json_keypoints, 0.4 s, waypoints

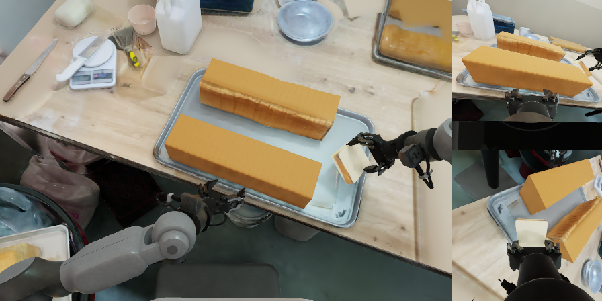R 509 -409 73, 26 36 -90, 72 54 43, 83. L 427 -45 51, 66 -42 -63, -35 -90 24, 89. Camera 115 -34 935, 43 0 -90, 1 -100 0
{"right": {"points": [478.2, -452.7, 180.2, 471.5, -437.0, 50.8, 546.1, -381.2, 94.6]}, "left": {"points": [348.6, 5.6, 125.7, 408.0, -94.6, 63.8, 446.7, 4.3, 37.5]}}

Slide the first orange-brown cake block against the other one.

{"right": {"points": [476.3, -471.8, 170.5, 465.0, -424.7, 49.7, 549.0, -393.8, 95.8]}, "left": {"points": [384.5, -11.9, 126.8, 443.8, -112.2, 64.9, 482.6, -13.3, 38.7]}}
